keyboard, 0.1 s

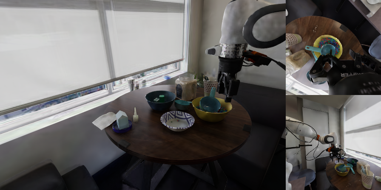R 320 268 559, 2 100 8, -13 8 -99, 73. Camera 406, -3 39 92, 100 7 0

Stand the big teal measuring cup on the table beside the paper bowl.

> d1 r2 w6 q4 x6
